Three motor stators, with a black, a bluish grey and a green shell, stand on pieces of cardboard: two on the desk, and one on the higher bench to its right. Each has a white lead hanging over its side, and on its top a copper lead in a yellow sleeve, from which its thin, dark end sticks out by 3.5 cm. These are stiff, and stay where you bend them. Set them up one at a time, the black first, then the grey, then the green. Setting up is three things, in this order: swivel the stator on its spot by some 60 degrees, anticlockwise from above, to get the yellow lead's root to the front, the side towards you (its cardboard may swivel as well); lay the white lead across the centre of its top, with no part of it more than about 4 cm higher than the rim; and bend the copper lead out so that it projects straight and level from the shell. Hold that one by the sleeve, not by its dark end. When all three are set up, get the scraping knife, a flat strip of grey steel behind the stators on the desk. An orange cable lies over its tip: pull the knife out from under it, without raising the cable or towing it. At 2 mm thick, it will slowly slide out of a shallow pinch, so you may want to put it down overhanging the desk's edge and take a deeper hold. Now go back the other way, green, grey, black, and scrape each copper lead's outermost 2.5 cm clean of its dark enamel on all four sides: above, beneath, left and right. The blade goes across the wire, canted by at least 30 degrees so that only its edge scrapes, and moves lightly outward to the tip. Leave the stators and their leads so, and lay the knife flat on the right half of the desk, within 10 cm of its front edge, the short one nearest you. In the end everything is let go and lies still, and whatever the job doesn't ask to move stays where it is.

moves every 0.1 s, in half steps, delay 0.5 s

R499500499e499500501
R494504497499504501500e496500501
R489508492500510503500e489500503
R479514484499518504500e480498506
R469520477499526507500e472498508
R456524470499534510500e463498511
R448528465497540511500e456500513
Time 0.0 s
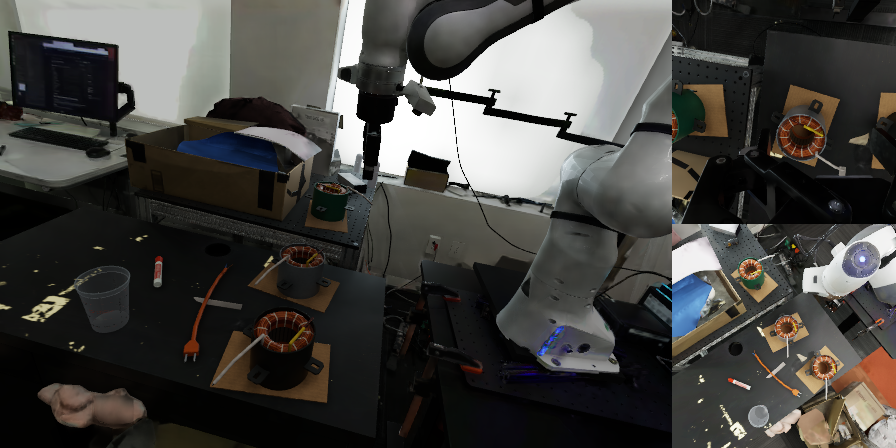C526 R527553430510598519496520402088e628446384

R442532459496546513500e448500513
R436536456493552513500e441502514
R434540453493556513500e435502514
R431544450493560513500e429504511
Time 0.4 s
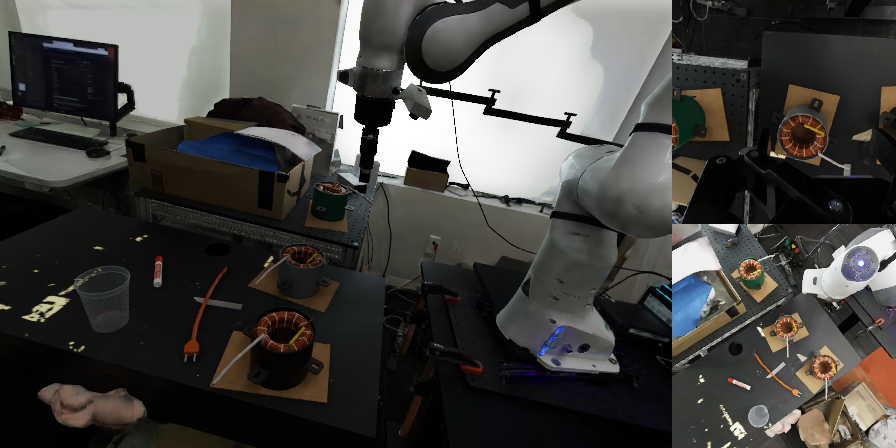C526 R525555428510598519487520403088e626446384

R428548448493564513500e425508510
R428552445493568513500e422510510
R428554442494570511500e419512507
R428558439493572510500e418514506
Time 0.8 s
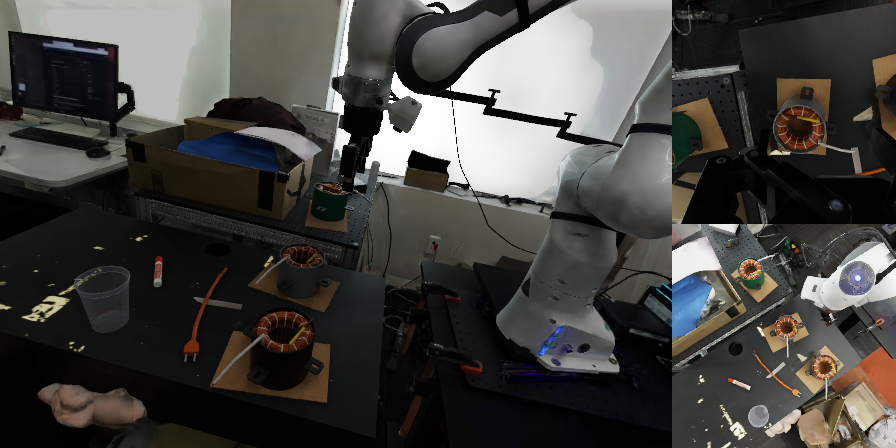C526 R519560422508598516465518408088e621446385

R429560438493574510500e417518501
R431562436493574510500e417520498
R434562436493574510500e419522496
R438562435493574507500e421524491
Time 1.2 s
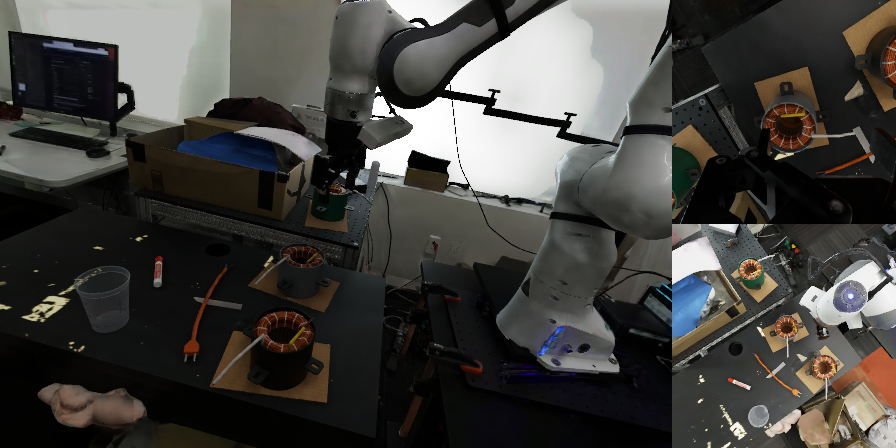C526 R511567415506599512438513423088e612447387

R441562438493574507500e422526490
R445562442494572506500e425528487
R448560445494570506500e429530486
R452560449496568504500e434530484
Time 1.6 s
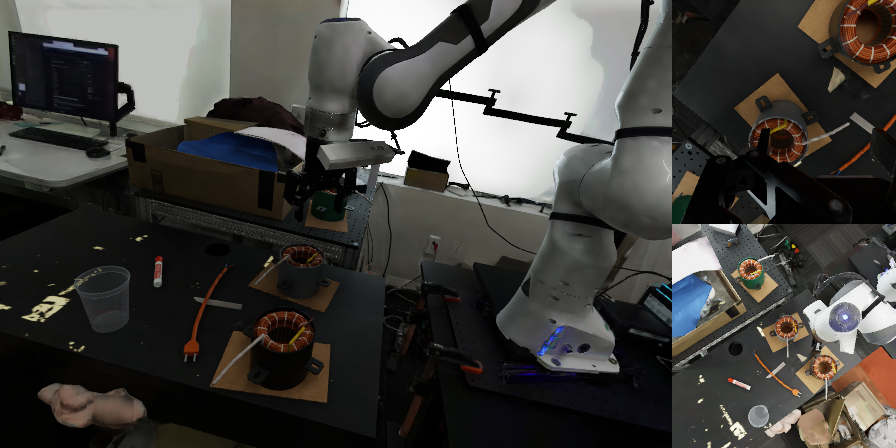C526 R503576406504600508414507450088e602449387

R455556452496564504500e438530483
R459552456496560504500e443530483
R465548459496556504500e449528483
R468544465497550503500e456526484
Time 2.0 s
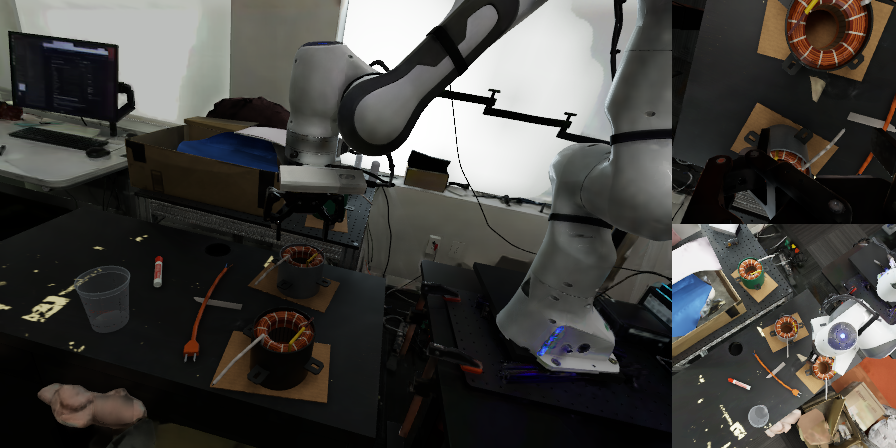C526 R496585396503600504402503483088e592452385

R472538469497544503500e462524484
R473530473497536503500e467520487
R476522479497528503500e475516489
R480514486497522503500e482512490
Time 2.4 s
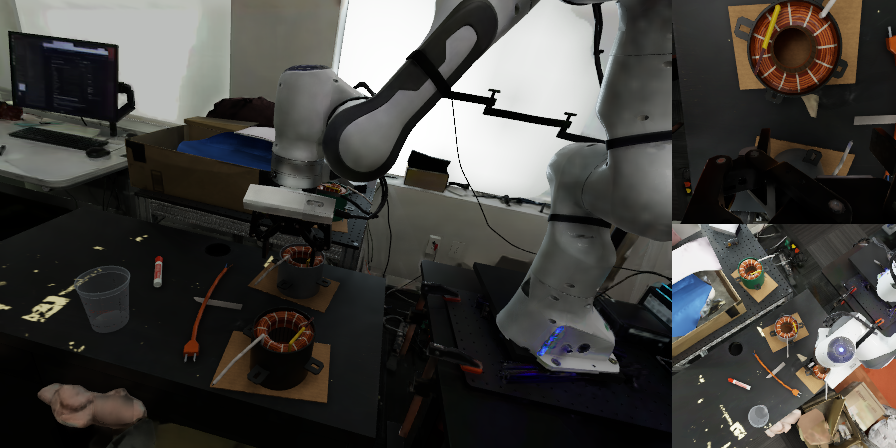C526 R492594389502600502401502513088e584456383

R484506490499514501500e487508493
R487502496499510501500
R489500497499506501500
R489500497
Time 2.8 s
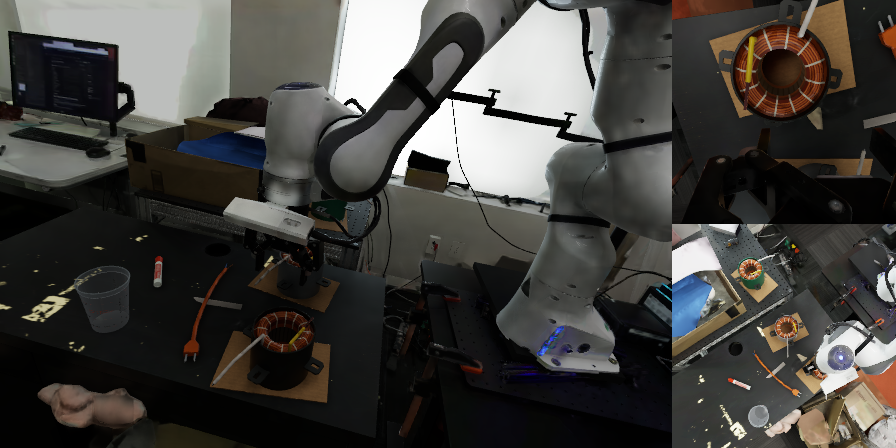C526 R490600384501600501405501532088e579459382

R489500497
R492500497
R494500497
hold
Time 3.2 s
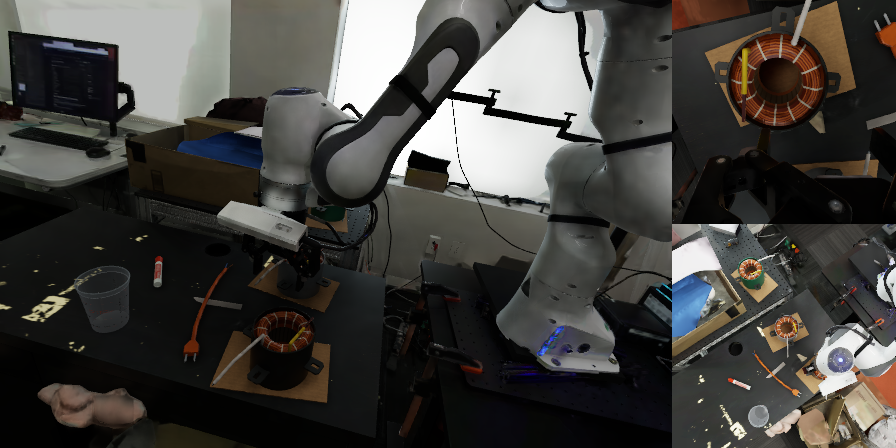C526 R489601383501600501407501538088e578460381

hold
hold
hold
hold
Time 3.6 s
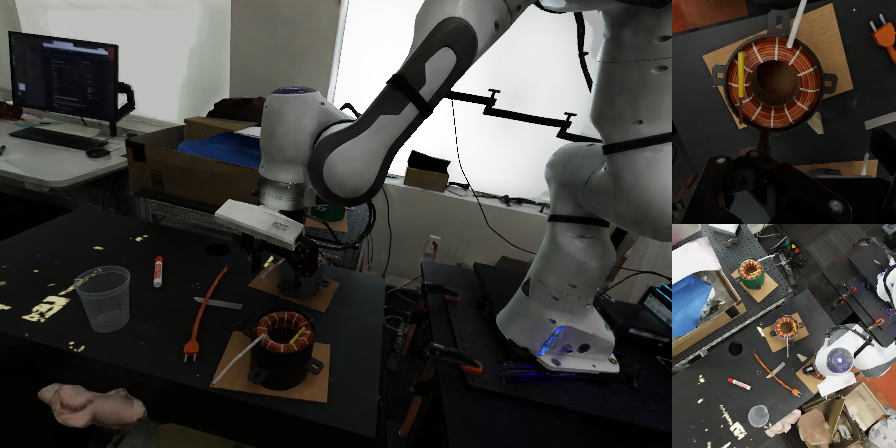C526 R488601383501600500408501539088e577460381

R497510494500500500474
R493520487500500500474
R486542477500500500477
R482560470500500500486
R484576473500500500495
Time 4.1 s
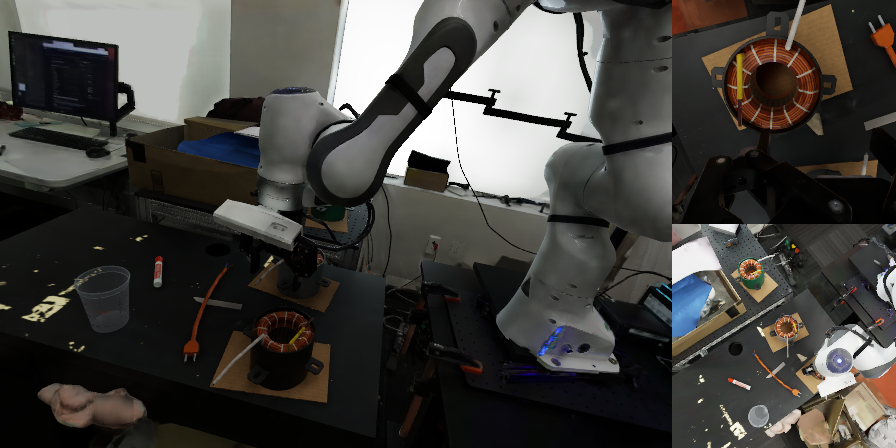C526 R487601383501600500408501540088e577460381

R486584480
R490578487
R490570493
R492558494
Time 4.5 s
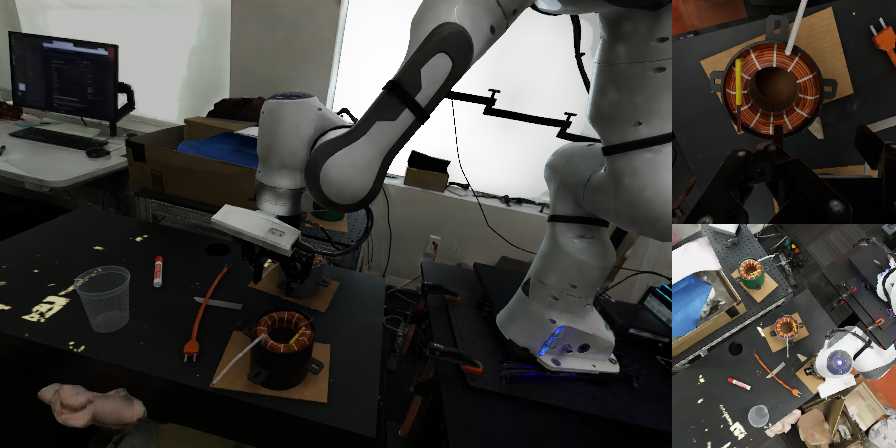C526 R487604381500600500408500540065e575462380

R493550493
R494542494
R496536493
R496526493
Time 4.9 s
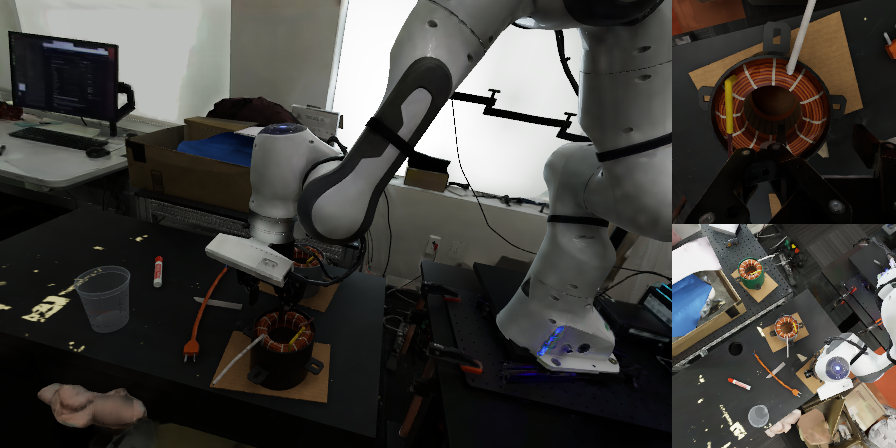C526 R486615379501600501408500540062e568467378

R496520493
R497512494497500500460
R497506494497500500460
R497502494497500500460
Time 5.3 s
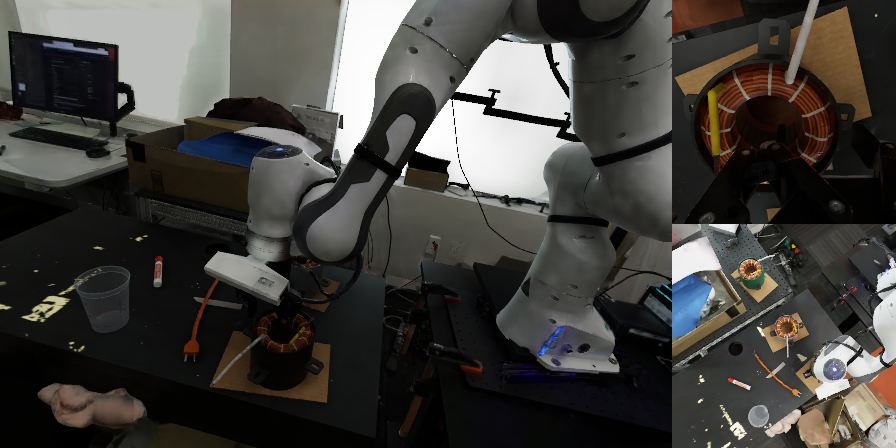C526 R485623379501600501408500540062e563472377

R497500494497500500460
R500500494497500500460
R499500496497500500468
R499500496497500500468
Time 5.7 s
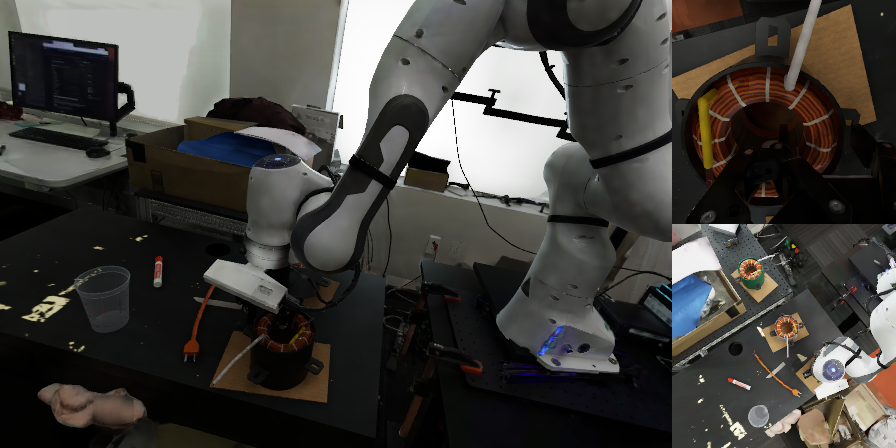C526 R485626379501600501408500540055e561474377

R499500496497500500468
hold
hold
hold
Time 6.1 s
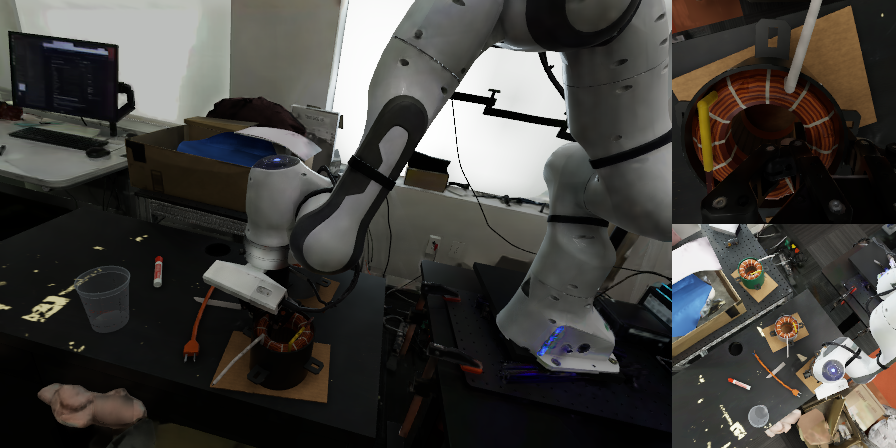C526 R485626379501600501408500540033e561474377

hold
R497500494499492501490
R497502492499484501490
R497502489499472501490
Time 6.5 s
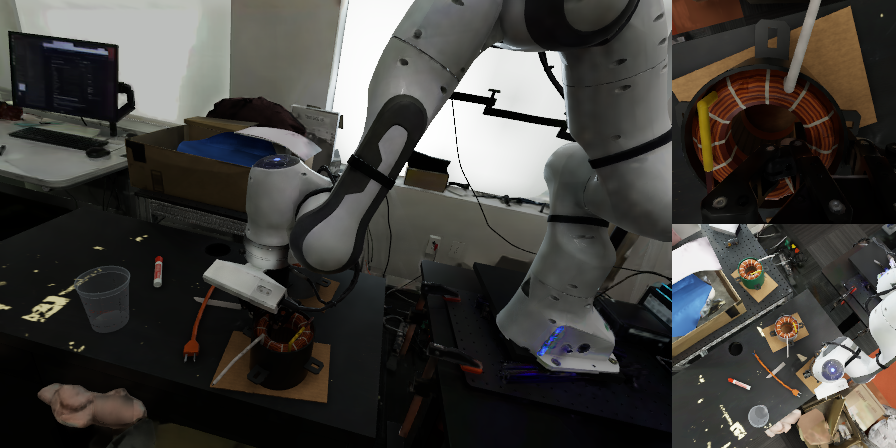C526 R485626378501600501408501540033e561474377

R494502486499462501490
R494502486500454500490
R494502486500446500490
R494502486501442501490
R496502487501440501490
R497502489501440501490
R497502489501440501490
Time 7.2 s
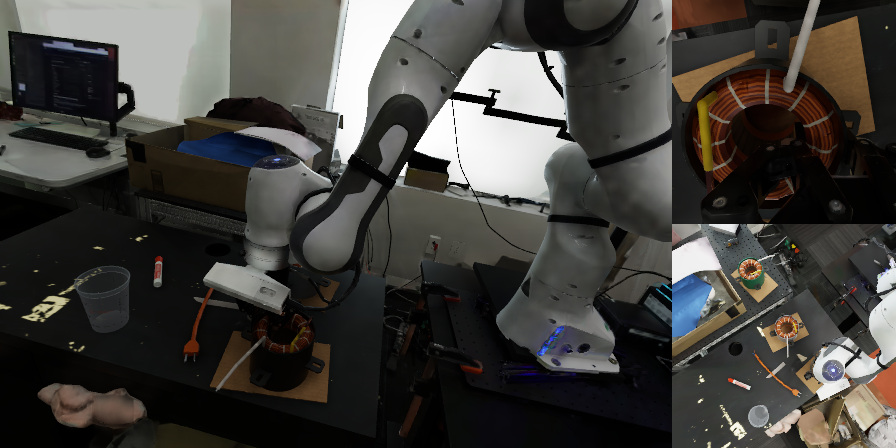C526 R485626377501600499405501532033e561474378

R499502490503438500490
R499502490503438500490
R500502492501438501490
R501502490501440501490
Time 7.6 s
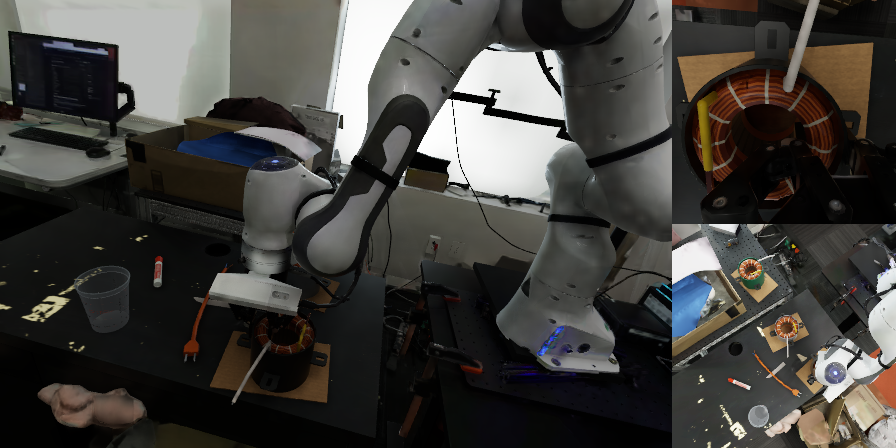C526 R484626374501600499400501508033e561475379

R504502490501440501490
R507502490503438500490
R507502490503442500490
R508502492503444500490
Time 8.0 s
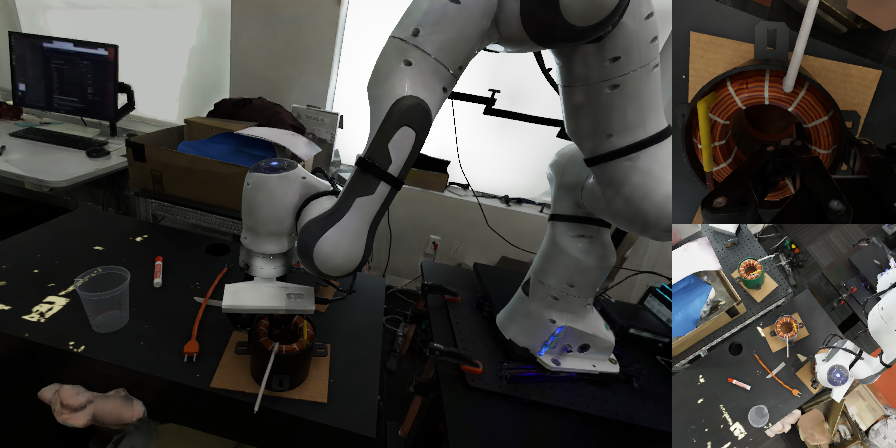C526 R484626371501600499402501482033e560475380

R510502493501452499490
R511502497501458499490
R511502500501470499490
R510502501503478500490
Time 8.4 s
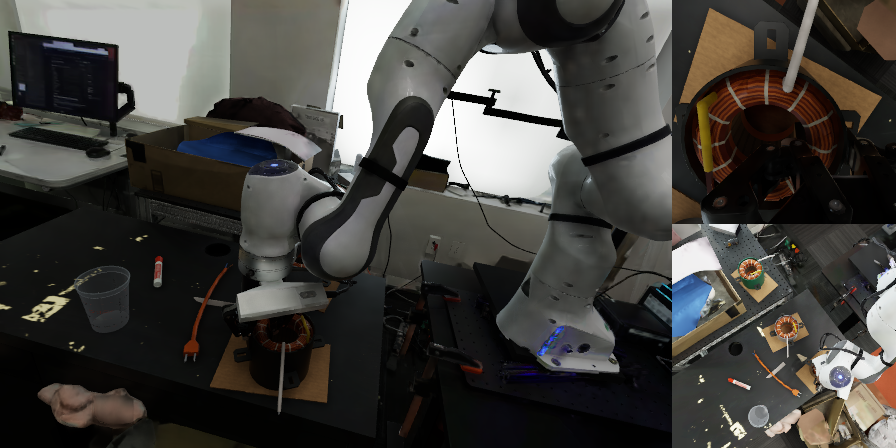C526 R484626369501600499410500457033e560475382

R508502503503484500524
R510502504503486500524
R508502506503488500524
R508502506503490500516
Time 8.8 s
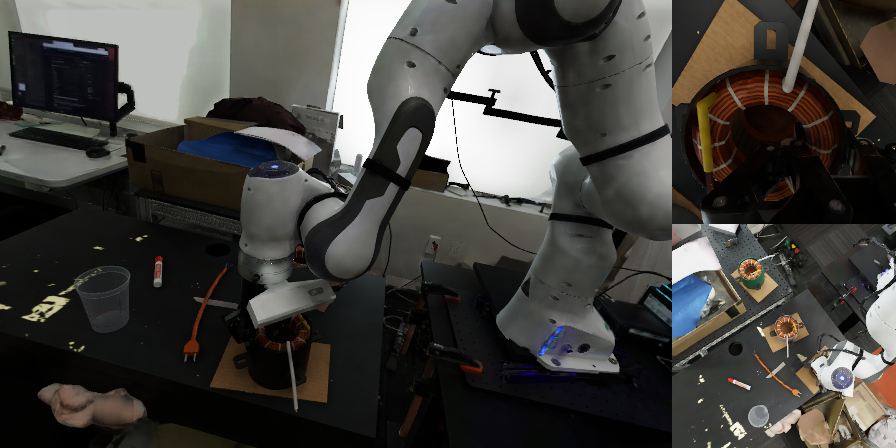C526 R485626367500600499419500441033e560475383

R507500504500492500508
R507498504
R506484503
R504468501
